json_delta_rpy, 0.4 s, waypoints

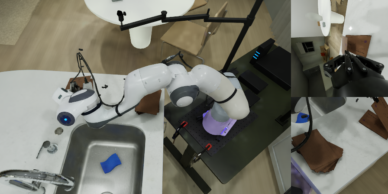R 592 -543 131, -36 -76 -54, 24 48 -84, 2. Camera 681 196 1039, -33 -44 -84, -81 59 1

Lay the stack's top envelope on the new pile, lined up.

{"arm": {"position": {"x": 6.9, "y": -1.0, "z": -57.4}, "rotation": {"roll": -1.9, "pitch": 1.8, "yaw": 0.7}, "grip": 0.00}}
